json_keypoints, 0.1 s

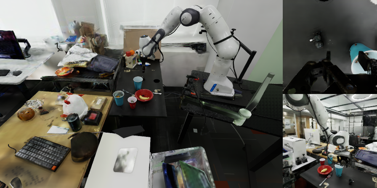R 646 -125 172, 1 -2 -100, -40 92 -3, 54. Camera 201 1063 926, 28 -71 -64, -93 -37 0
{"arm": {"points": [644.9, -122.5, 291.8, 661.1, -159.5, 172.8, 631.8, -91.5, 170.8]}}

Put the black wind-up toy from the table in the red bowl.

{"arm": {"points": [671.3, -154.4, 271.2, 687.3, -187.7, 151.2, 656.2, -120.2, 151.3]}}
